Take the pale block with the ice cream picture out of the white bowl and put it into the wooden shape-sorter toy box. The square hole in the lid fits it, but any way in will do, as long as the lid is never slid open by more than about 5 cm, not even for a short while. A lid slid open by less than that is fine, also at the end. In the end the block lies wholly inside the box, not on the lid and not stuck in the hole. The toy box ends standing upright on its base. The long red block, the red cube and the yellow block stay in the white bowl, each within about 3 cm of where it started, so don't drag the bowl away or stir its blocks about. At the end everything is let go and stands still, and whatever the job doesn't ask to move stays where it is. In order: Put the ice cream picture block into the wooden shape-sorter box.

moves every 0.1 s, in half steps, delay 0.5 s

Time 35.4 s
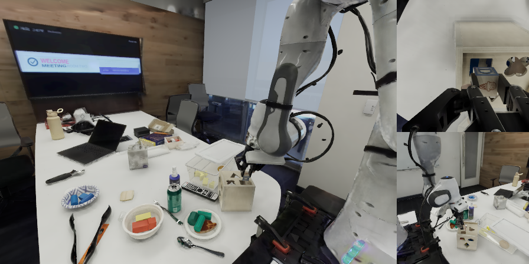C520 R555611412495598520400495496029e575451358

R499510501
R499506501
hold
hold
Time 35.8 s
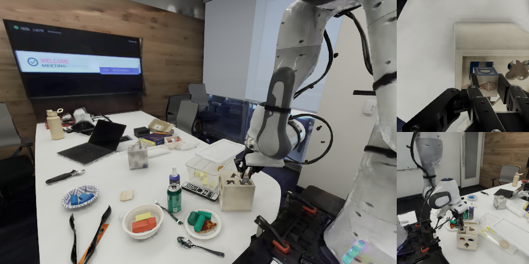C520 R555613412495598520400496495029e573453360

hold
hold
R497506497
R499512493
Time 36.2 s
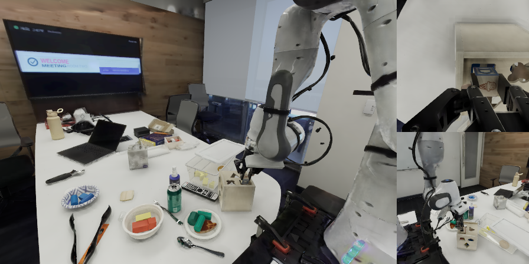C520 R555614412495598520400496495029e572454361

R499512493
R499514496
R499514499
R499510501
R499506501
hold
